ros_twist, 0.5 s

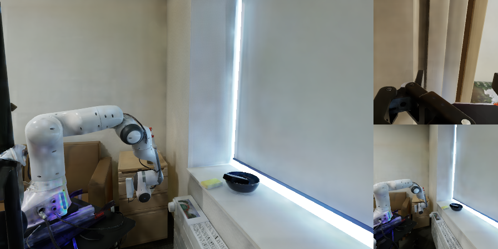R 665 115 -46, 69 72 1, -2 1 100, 89. Camera -390 -822 528, 88 45 -12, 45 -89 2

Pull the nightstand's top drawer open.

twist: {linear: {x: 0.001, y: -0.002, z: 0.002}, angular: {x: -0.01, y: 0.00, z: 0.00}}
gripper: {position: 0.090}
